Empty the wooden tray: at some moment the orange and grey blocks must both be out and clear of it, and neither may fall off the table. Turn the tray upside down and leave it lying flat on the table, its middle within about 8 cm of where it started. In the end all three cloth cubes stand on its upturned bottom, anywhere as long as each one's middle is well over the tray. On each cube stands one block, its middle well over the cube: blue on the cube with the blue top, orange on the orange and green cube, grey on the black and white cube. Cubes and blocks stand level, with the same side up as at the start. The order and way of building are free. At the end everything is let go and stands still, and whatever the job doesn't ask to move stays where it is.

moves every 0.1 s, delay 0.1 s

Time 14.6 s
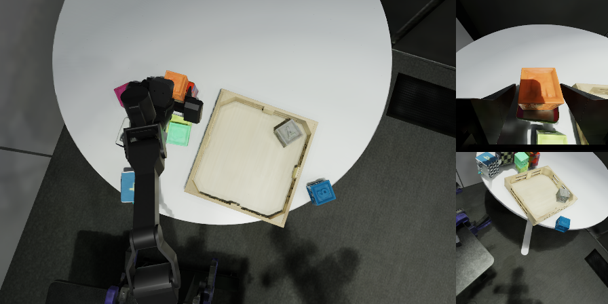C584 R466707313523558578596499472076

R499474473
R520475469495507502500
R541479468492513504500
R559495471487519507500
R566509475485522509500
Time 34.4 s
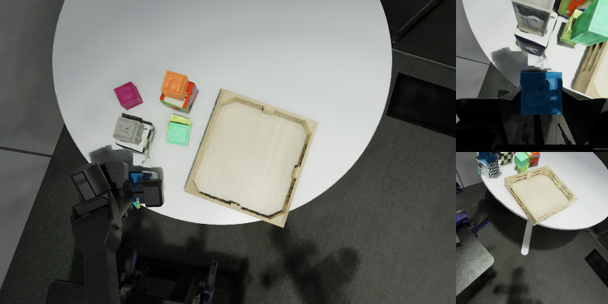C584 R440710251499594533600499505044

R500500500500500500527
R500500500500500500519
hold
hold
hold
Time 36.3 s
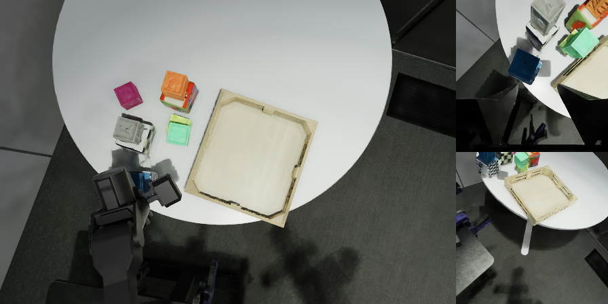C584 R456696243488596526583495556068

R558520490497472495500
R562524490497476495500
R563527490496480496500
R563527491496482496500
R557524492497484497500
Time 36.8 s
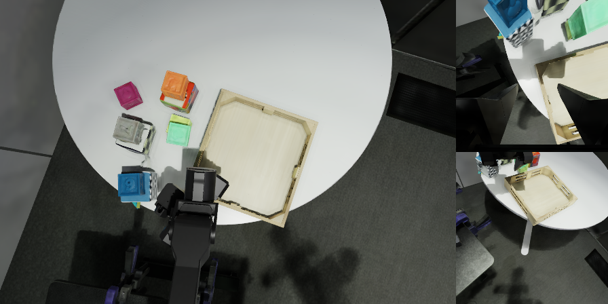C584 R486707238485598513553496585068

R552522492497485498500
R542517494497488498500
R535514495498491499500
R523510497499494499500
R516507498499496499500
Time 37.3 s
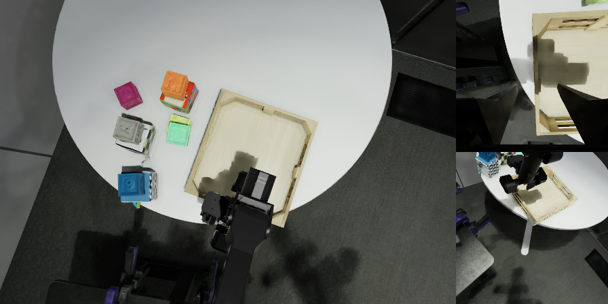C584 R506715235484599507536499593068

R507503499
R502501500
hold
hold
hold
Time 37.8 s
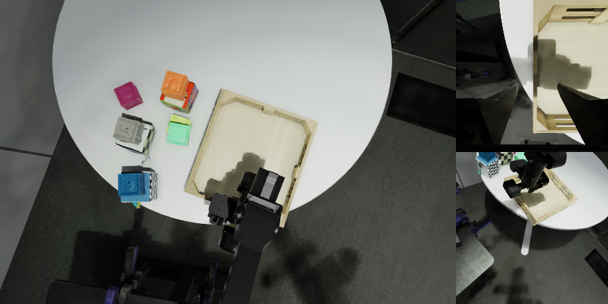C584 R508716235485599506534500594068

hold
hold
R497507501500500500476
R495514502500500500476
R493524503500500501487
R494529503500500501508
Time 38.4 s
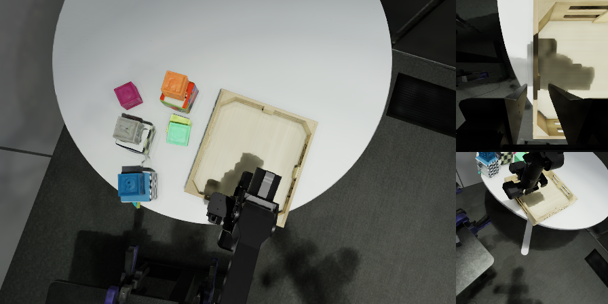C584 R506721236485599506534500594046

R495529502
R495524502
R497517502
R497512501
R499506501
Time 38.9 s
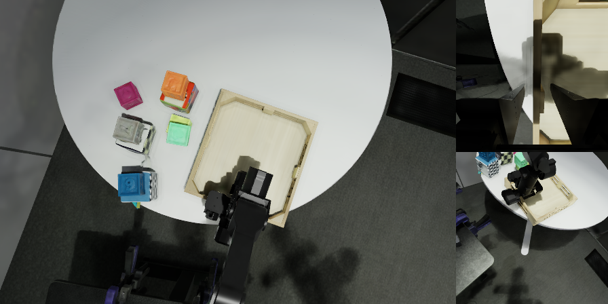C584 R504731237484599506534500594043

R499502500
hold
hold
hold
R500500500500500500460
R499500500500500500460
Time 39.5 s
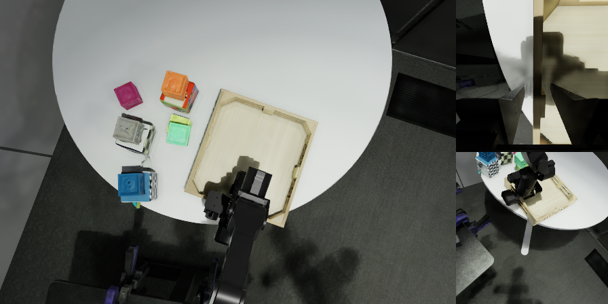C584 R504732237484599506534500594029

R500501499500500500471
R500499501501500500492
R500500501500500500494
R499500500500500500494
R500500501500500500494
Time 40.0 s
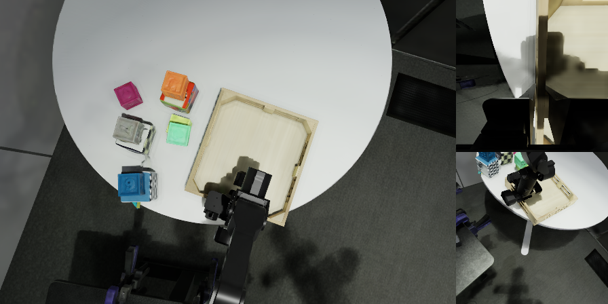C584 R504733237484599506534500594007

hold
hold
hold
hold
R501492499
R503484498
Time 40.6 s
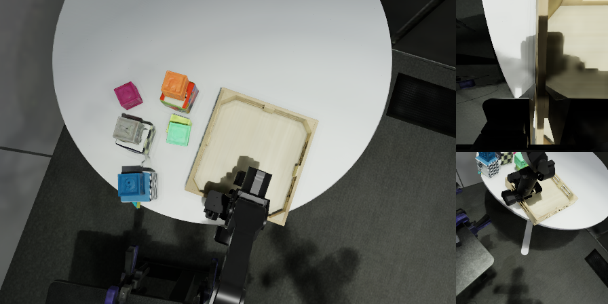C584 R504732237484599506534500594007

R504473498
R505466499
R503456500501501500494
R502449500
R506453513506512499492
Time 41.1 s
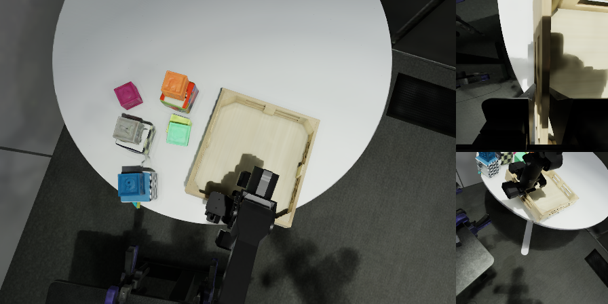C584 R506717236484599505535501594008

R510461526511522498492
R511475533514527499492
R511483534514527499492
R511486533514526501492
R511485533515526503492
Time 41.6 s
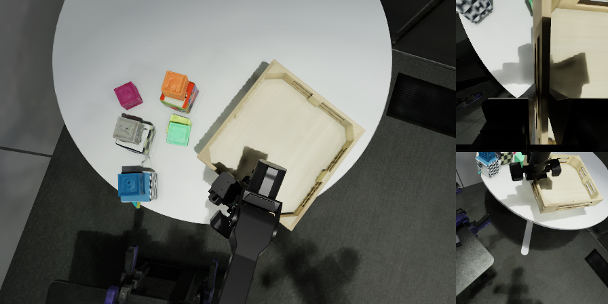C584 R510704249492596527567485573008

R512482532516526504492
R511481531516526505492
R510478530517525507492
R510476529517524508492
R510474528518522510492
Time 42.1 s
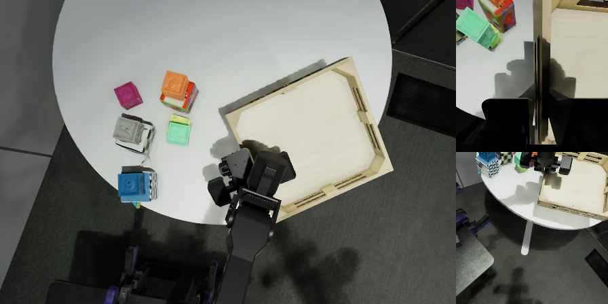C584 R515697264503586551593479530008

R510470528519522511492
R509469526519521512492
R509467525519520513492
R508464523520518514492
R508461523521517514492
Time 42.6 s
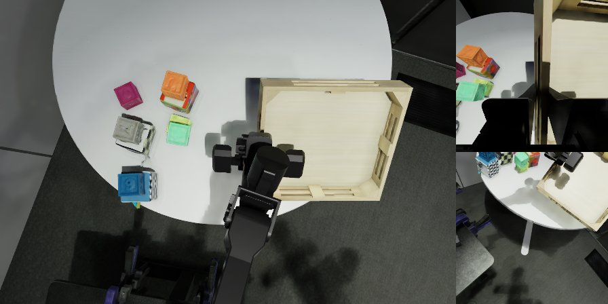C584 R519685277512568572599496488008

R508460521521516515492
R507459520521515516492
R506459518521513518492
R506458517521512518492
R505459515521510519492
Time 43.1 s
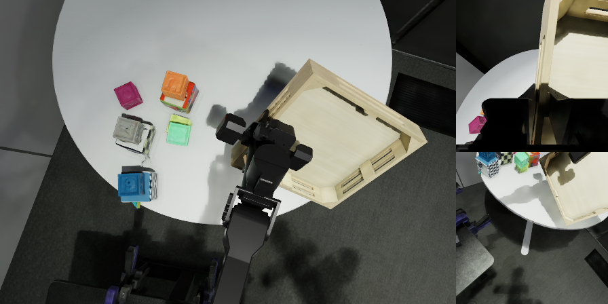C584 R522667288519545587588531465008

R505460514522509519492
R504463512522508520492
R504465511523506520492
R503473510523504520492
R504478508523503520492
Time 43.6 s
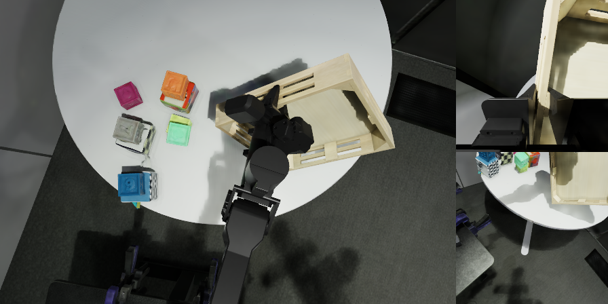C584 R525650297524515596562574473008

R503488506522502520492
R502496506522500521492
R501503504522498520492
R501508503523497520492
R501515502522496519493
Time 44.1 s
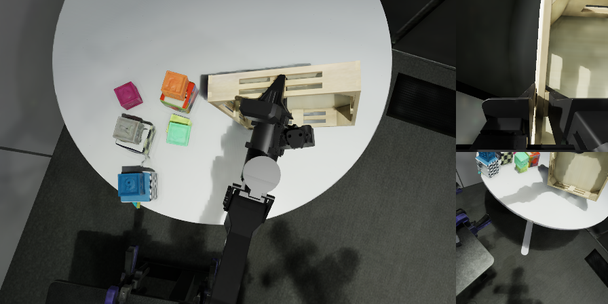C584 R526650300526490596534594501008

R501518501521495518493
R500519500518495515494
R500517500516495514494
R501518500511497509494
R501518500508498505494
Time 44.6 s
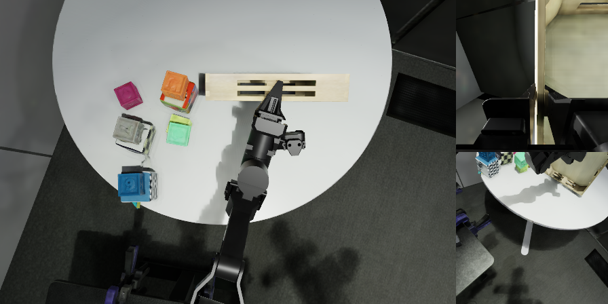C584 R526660301526469591506595531007

R500513499504499502494
R500511500
R499508501
R498506501
R498504501
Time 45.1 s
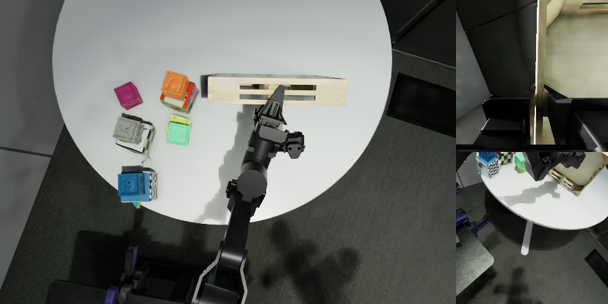C584 R527663300528463589503592538007

R498503501
R498504501
R498504501
R499503501
R499502501
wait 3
R500501500500500500540
R499501500500500500540
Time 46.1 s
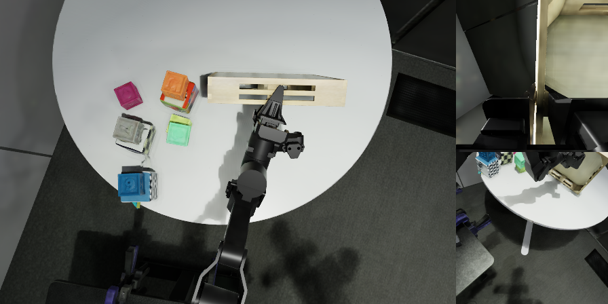C584 R527664300527464589503593537013

R500501501500500500540
R502496499501501500540
R502497499501501500532
R500498499500500500522
hold
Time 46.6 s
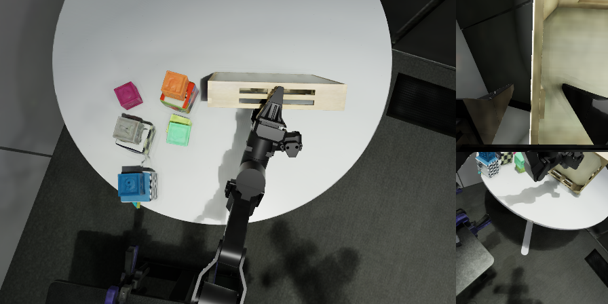C584 R526665301527464590503593536088

hold
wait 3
R499500500
R497501500498500500500
R497502494494499500500
R497503489490498501500
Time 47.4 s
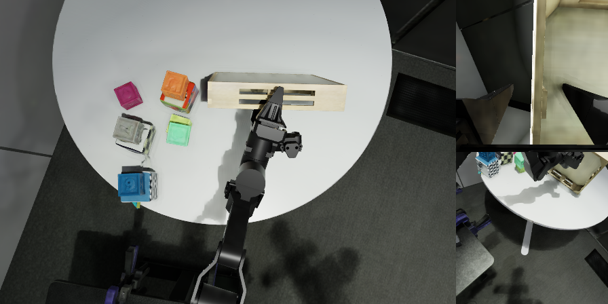C584 R526665300527466590503594534085

R498505486487498501500
R498506485485498501500
R498510482482497501500
R498514480480497501500
R497520477480496502500
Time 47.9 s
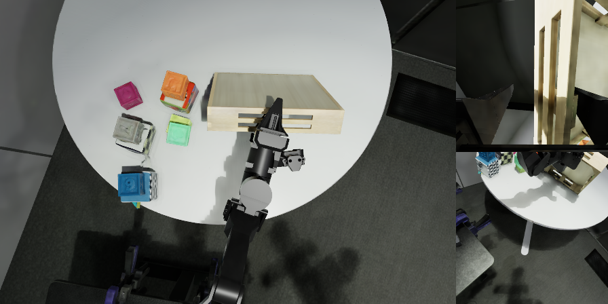C584 R525668292524491597500600510085

R496524474480496502500
R497528478480496502500
R498531484480497502500
R498535487480498503500
R498536487480498503500
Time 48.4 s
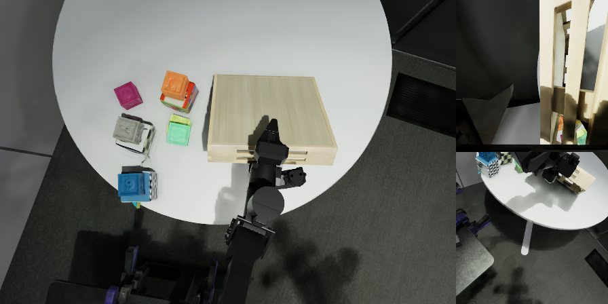C584 R524681280517526595496597475085

R499539485481497503500
R498541484481497503500
R498540479485497503500
R498540475488497502500
R497538473491498502500
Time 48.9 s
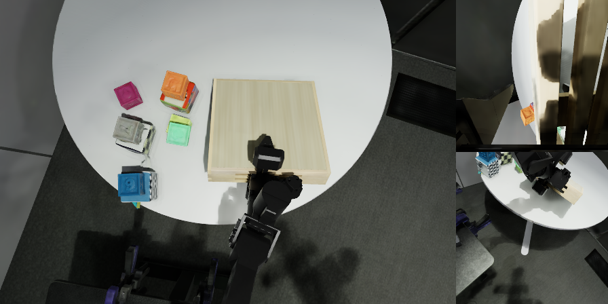C584 R522702269510555583493583445085

R497538473492499501500
R497538476495500501500
R498537478497500501500
R499531483
R498528487499500500500
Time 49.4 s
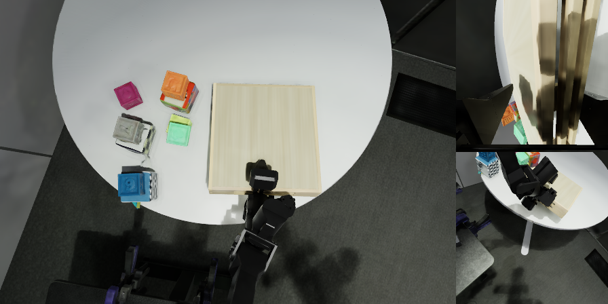C584 R521719257508562578491578438085

R499522491
R499517493
R499509492
R499504489
R498501486
